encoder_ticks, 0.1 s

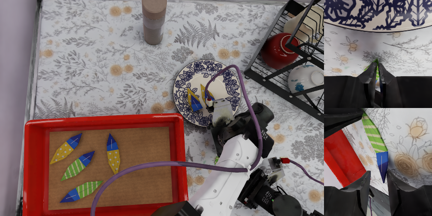R joints 55 78 20 16 2 92, 162 -19 31, 45 58 -68, -41 -54 -73, 29. L joints -46 127 99 -61 1 -61, 265 -5 15, -1 0 -100, 28 -96 0, 4. Camera 294 213 723, 13 -5 -99, 2 -100 5
2669,2931,2272,2225,2066,3098,29,1529,3496,3170,1350,2054,1357,4

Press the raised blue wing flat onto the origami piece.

2605,2939,2348,2196,2036,3071,28,1528,3513,3136,1388,2050,1356,3
